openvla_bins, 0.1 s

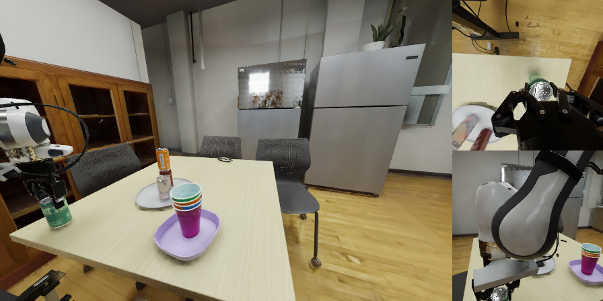R -606 189 501, 3 96 27, -98 -2 18, 59. Camera 388, -3 -96 -27

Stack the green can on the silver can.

140 118 131 128 128 128 53
